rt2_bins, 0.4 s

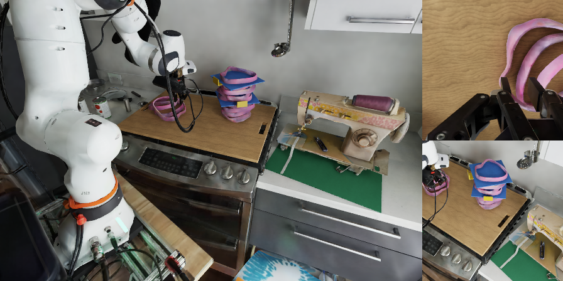R 544 292 169, 17 25 -95, -32 93 18, 28. Camera -78 -518 646, 59 56 -59, 68 -73 -2

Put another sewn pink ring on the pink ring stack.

0 125 131 122 129 127 125 174
